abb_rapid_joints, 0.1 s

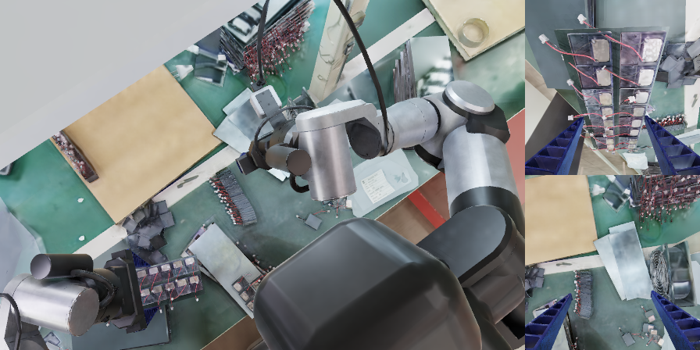R joints -44 -45 33 -137 -42 109 -13, 355 -141 201, 47 4 -88, -10 -99 -10, 103. L joints -26 61 -21 -119 80 92 -25, 268 205 131, -10 -24 -97, 93 -36 -1, 80. Camera 148 22 1119, 17 -12 -98, -59 -81 0
T_ROB_R: MoveAbsJ [-44.2,-44.8,33.4,-137.1,-42.3,108.8,-13.3], vmax, fine, tool0;
T_ROB_R: g_MoveTo 103.4;
T_ROB_L: MoveAbsJ [-25.8,61.0,-21.4,-118.6,79.6,92.3,-25.3], vmax, fine, tool0;
T_ROB_L: g_MoveTo 79.7;

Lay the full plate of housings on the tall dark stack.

T_ROB_R: MoveAbsJ [-51.0,-47.6,34.0,-130.9,-55.2,109.4,-8.1], vmax, fine, tool0;
T_ROB_L: MoveAbsJ [-31.4,59.0,-26.5,-120.3,78.2,91.5,-34.0], vmax, fine, tool0;
T_ROB_L: g_MoveTo 75.9;
